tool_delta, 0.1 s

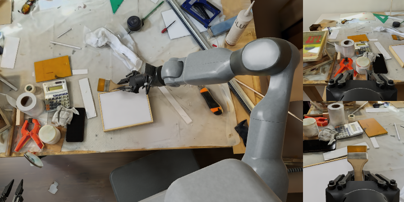R -140 1112 392, -73 68 5, 7 0 100, 22. L -447 956 -2, -1 57 82, 100 0 1, 30. Camera 1193, 0 96 28, 100 0 0

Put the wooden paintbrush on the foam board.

R477478502514491486478 L500500500500500500499
